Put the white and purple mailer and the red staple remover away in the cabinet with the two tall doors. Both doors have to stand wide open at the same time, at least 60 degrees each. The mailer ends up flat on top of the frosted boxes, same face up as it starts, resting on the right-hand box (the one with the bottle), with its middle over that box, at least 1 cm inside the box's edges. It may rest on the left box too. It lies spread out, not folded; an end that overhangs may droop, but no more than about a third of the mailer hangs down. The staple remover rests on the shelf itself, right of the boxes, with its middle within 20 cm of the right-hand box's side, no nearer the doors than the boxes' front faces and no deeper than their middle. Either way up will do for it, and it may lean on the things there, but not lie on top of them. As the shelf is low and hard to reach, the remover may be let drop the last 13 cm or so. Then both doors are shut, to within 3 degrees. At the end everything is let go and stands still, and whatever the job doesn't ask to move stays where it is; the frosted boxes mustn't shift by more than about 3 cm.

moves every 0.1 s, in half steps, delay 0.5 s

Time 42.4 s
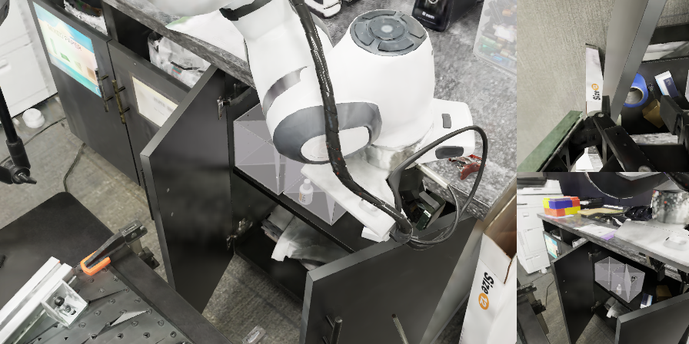C547 R547657378524596513439505579055e451521335

R546484554507522491505
R542486548505520490500
R528492530502512494500
R522494522502510496505
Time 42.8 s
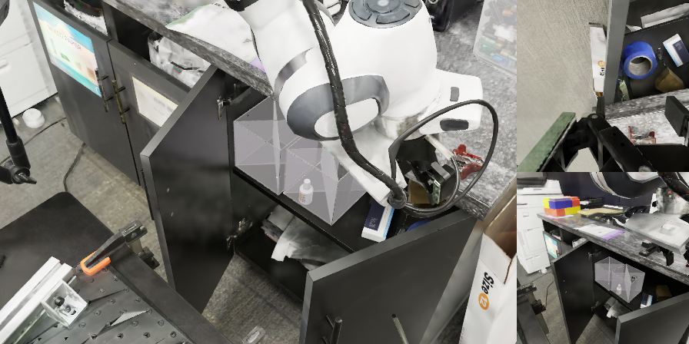C547 R557653390534593514452504588062e450527343

R524492520504510496505
R524492526502510496500
R514500523502508498500
R513498513502506498500
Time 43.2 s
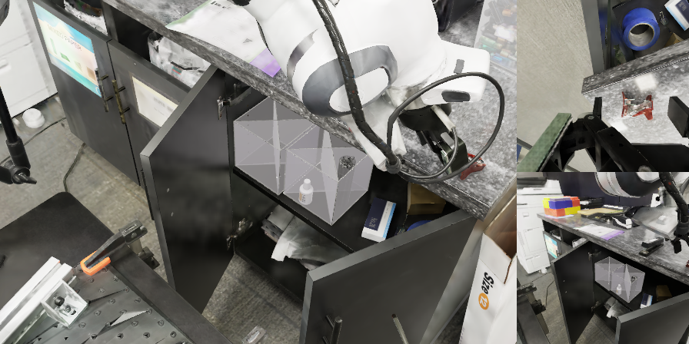C547 R565650400542590513465503594067e449533350

R513496511502504498500
R511496509500504498500
R509500511500506498500
R509500511
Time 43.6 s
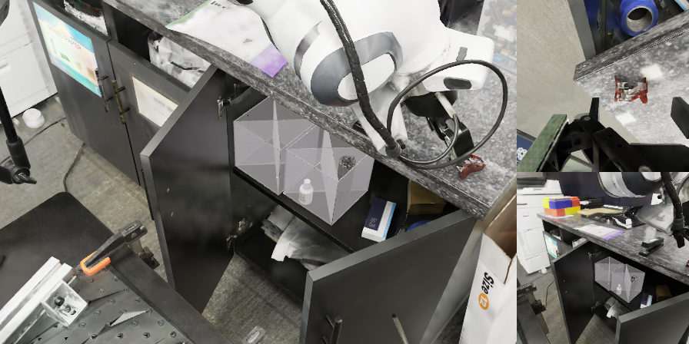C547 R569648405546588512472502596073e448537354

R511500509500504498500
R508500505
hold
hold
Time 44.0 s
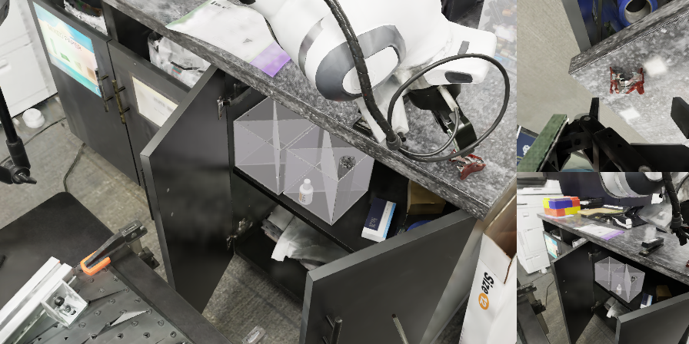C547 R572647408548587511476501597073e448540356

hold
hold
hold
hold
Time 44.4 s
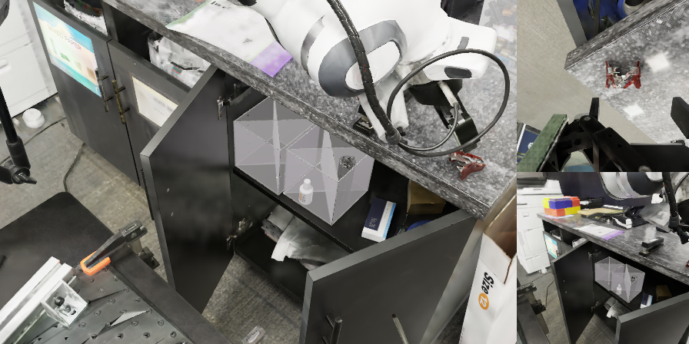C547 R573647409549586511478501597073e447542357

R512522499
R524544498
R532554501
R530544504
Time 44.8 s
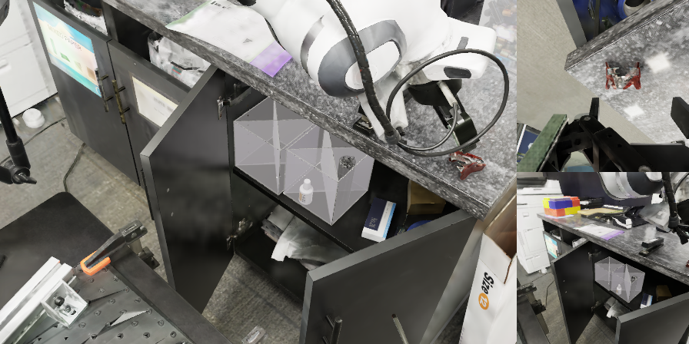C547 R573647409549586510478501598073e448543358

R521530508
R517530507
R520534506
R519534508
R513518507502500500460
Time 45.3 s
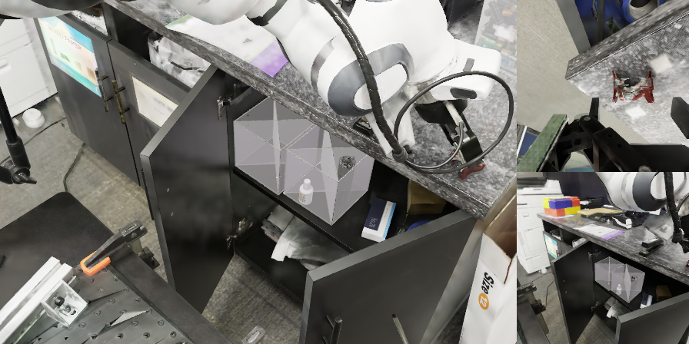C547 R577655408549587510478502598073e452549358

R506504504502500500460
R500494504502500500460
R498498502500500502460
R498500500500500502460
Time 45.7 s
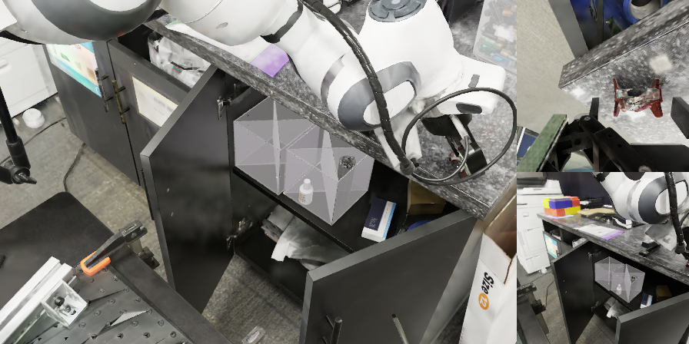C547 R581663409549586510478501598073e456555358

R498500500500500500462
R498500500500500500473
R498500500500500500474
R498500500500500500474
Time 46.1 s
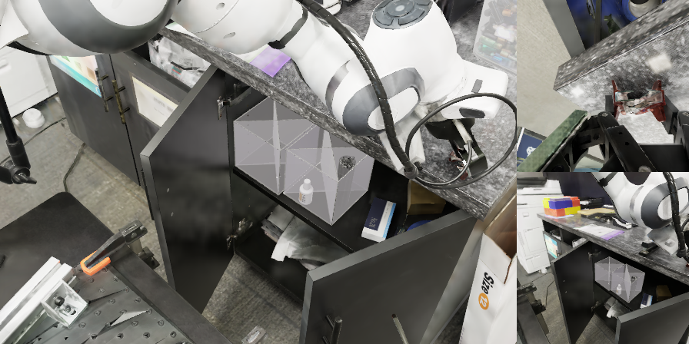C547 R582663410549586510478501598043e457557358

R498500500500500500474
hold
hold
hold
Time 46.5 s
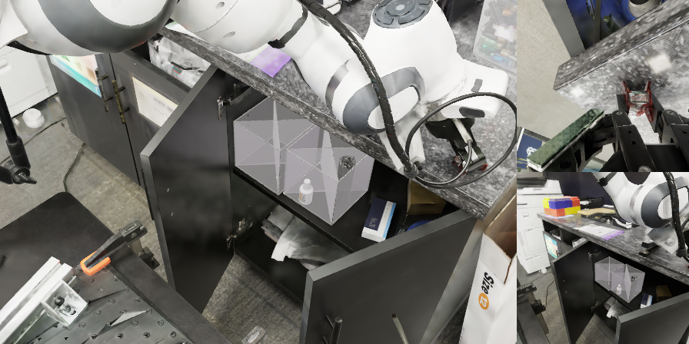C547 R582663410549586510478501598026e457557358

hold
R493466493
R483432487500498500490
R460434473500494500490
R441470465500492502490
R441500461500494498490
R466498479
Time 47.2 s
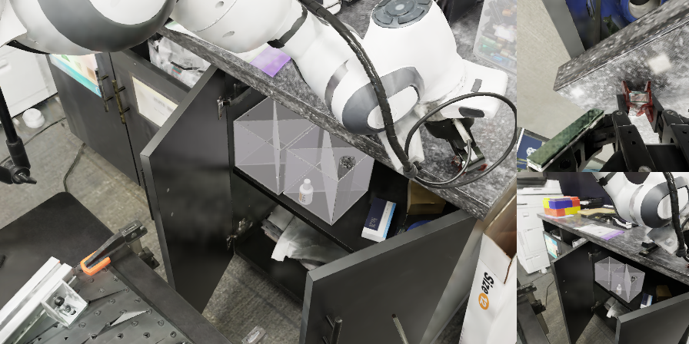C547 R582662409549587510478501598026e456554358

R473490484500496500490
R477494486
R473498482500496500490
R479496486
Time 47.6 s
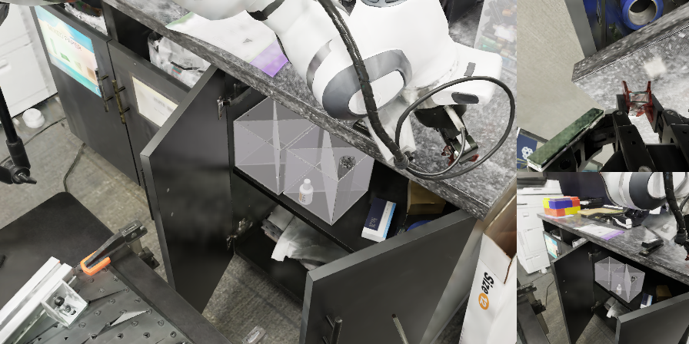C547 R573654404548587512474501597026e451543355

R483498489502498498490
R489496491
R491496493500498500490
R493496493
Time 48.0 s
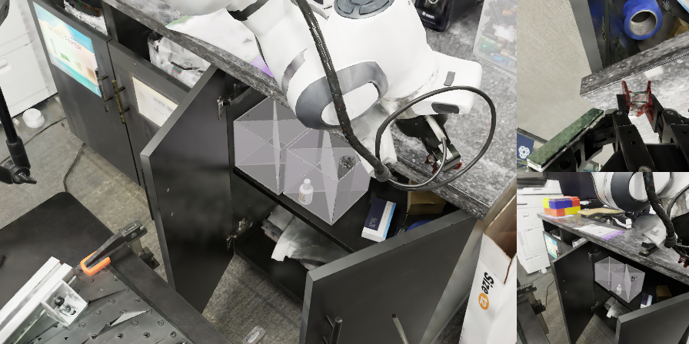C547 R566653401548587513472501596026e449537353

R491496493500498500490
R491496491
R496496496
R502496498
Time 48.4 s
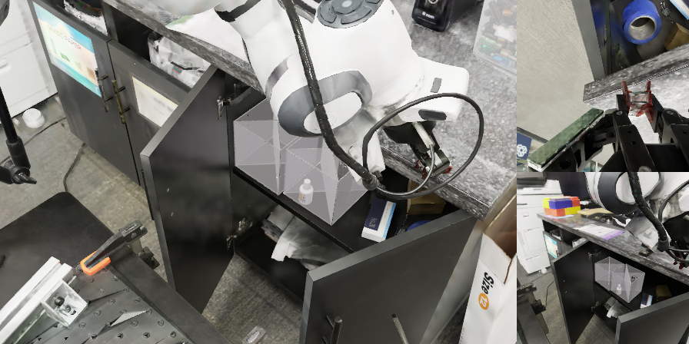C547 R562653398548587514470501595026e448534351

R504496500
R504498500
R504498500
R504498500
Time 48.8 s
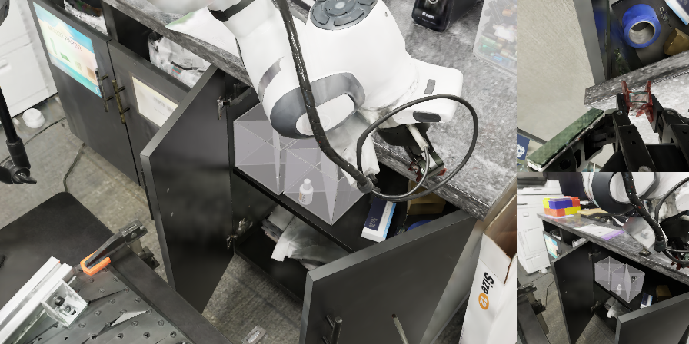C547 R560653397548587515469501595026e447532350

hold
hold
hold
Re504500498
R498504504e504500498
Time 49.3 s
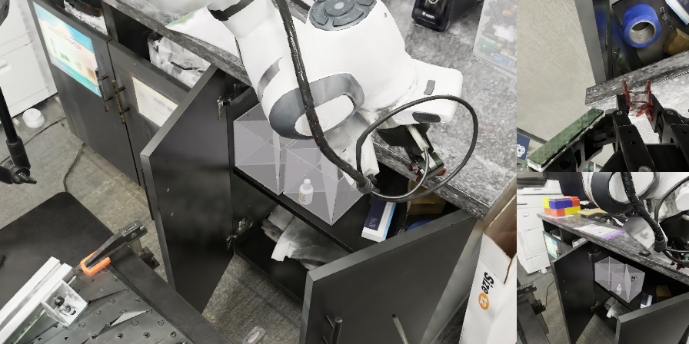C547 R560653397548587515469501595026e447532350

R495506508500498502490e504502498
R491510511e502502500
R489514513498498504490e502504502
R487518515498498504490e504506502
R483522517496498506490e506506502
R480522521496498506490e506506500
R478526520496498506490e506508502
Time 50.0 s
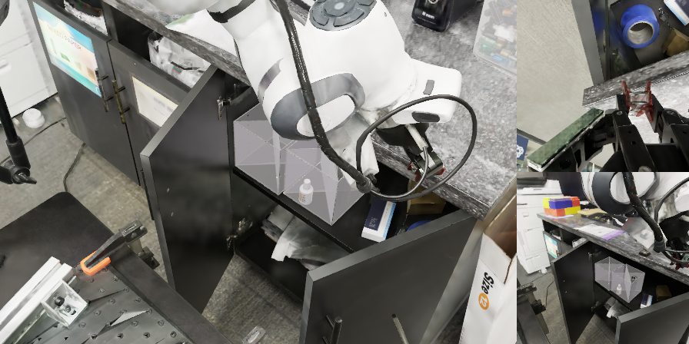C547 R560654398547587515468501595026e448532350

R476528520496498506490e506508502
R472532520494498506490e508510503
R470532520492498505490e508508503
R469534518492498503490e508510503
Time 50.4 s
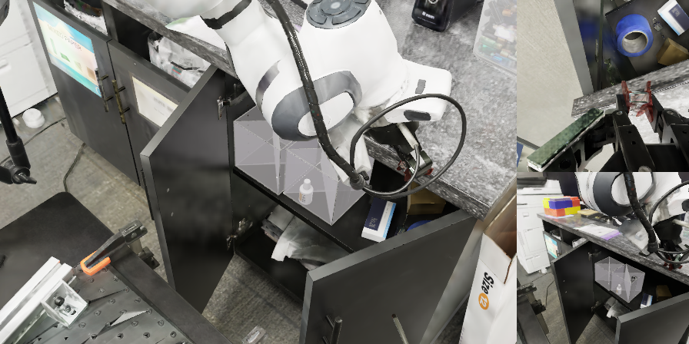C547 R556657402544589514466501594026e449533350

R467538513492498503490e510510503
R465538513492498503490e510512503
R465538509490498503490e510512501
R465536509490500501490e510512501
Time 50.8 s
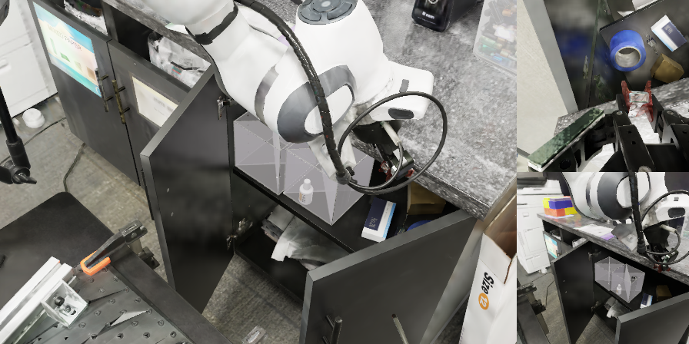C547 R550664406539591511464504593026e450535351

R463538505490500499490e510512501
R468538501490498499490e510514501
R470538500490498497490e512514501
R472536500490500495490e512514501
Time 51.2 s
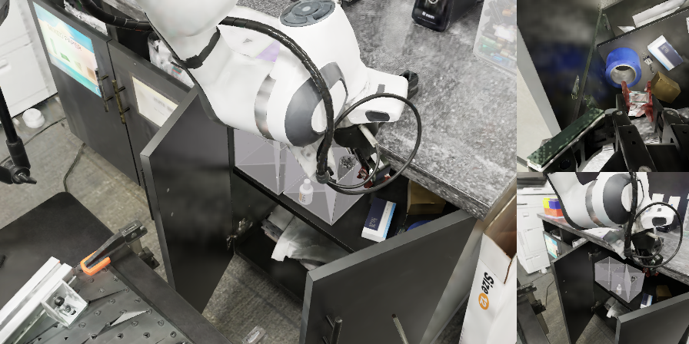C547 R543671409537593507462508592026e451537351

R472534498491500493490e510514501
R476532494493498491490e510512501
R480528494495498490490e510512501
R482528495495498488490e512514501
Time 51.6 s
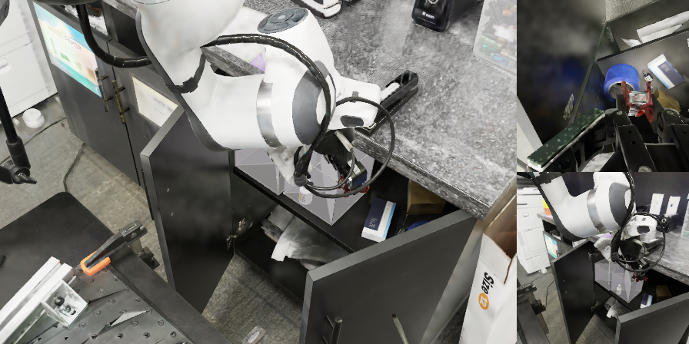C547 R535679410537593501461514591026e453539352

R488526497497498488490e512514501
R490522501499496486490e510514501
R494522500501496486490e510514499
R496518502503496484490e512514499
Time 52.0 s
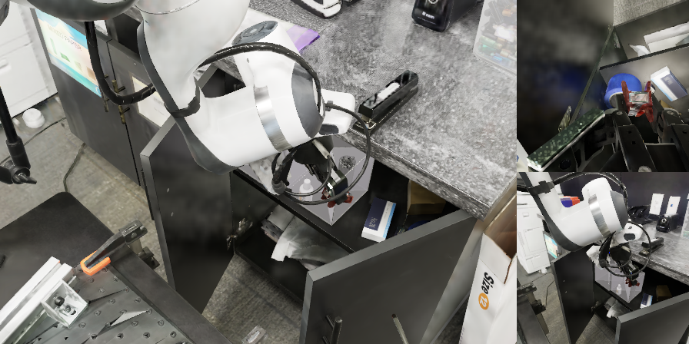C547 R530685410541591496461521589026e455542352

R500516506507494485490e510514499
R499516508509494485490e510514499
R501514510509494487490e510514499
R503510516511492487490e510514499
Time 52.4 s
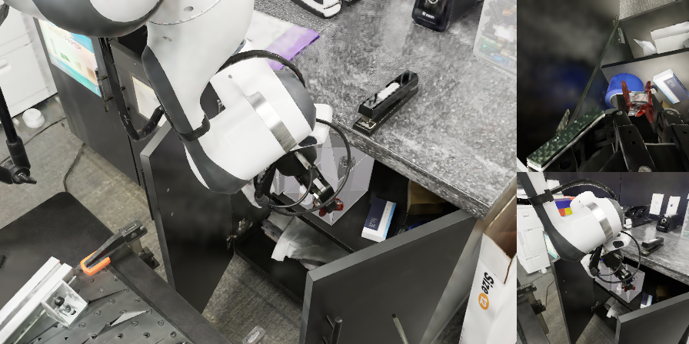C547 R526691409549587496461526588026e457544352

R502508520513492487490e508512501
R505508518515492487490e508512499
R502508520515492489490e510512499
R502504524517490491490e508512499
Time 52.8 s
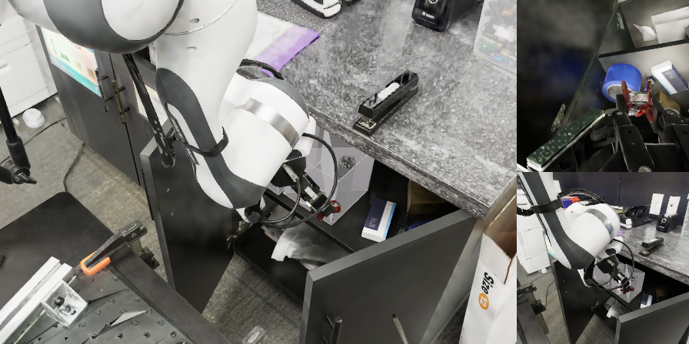C547 R526694410557582502460526588026e459547352

R502502526517490493490e508510499
R500502526517490493490e508510499
R498504526516492495490e508510499
R498502526516492495490e506510498
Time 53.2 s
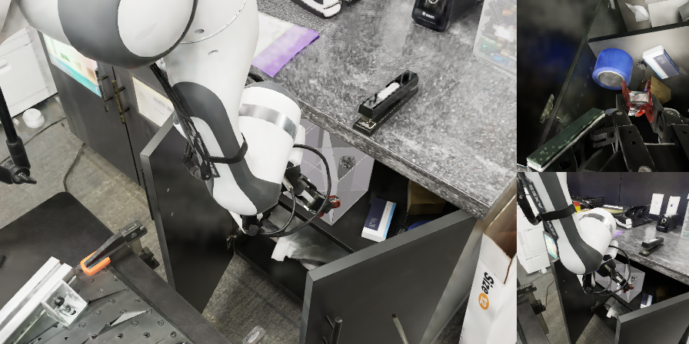C547 R526695415564576514457521588026e460549352

R500500526514492497490e506508498
R498500524514492497490e506508498
R496502522512492499490e504508498
R497500518512494499490e504506500
